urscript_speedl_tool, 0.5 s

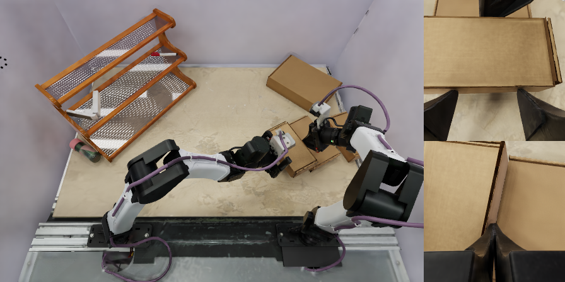R 336 773 427, -57 65 50, 75 17 64, 0. L 241 782 371, 83 37 42, 46 -2 -89, 77. Camera 861, 0 88 48, 100 -1 0

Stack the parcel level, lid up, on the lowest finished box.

speedl(in_tool([0.000, 0.048, -0.013, 0.00, 0.00, 0.00]), a=5) # right
rq_move(255) # right
speedl(in_tool([0.023, 0.003, 0.041, 0.00, 0.00, 0.00]), a=5) # left
rq_move(32) # left
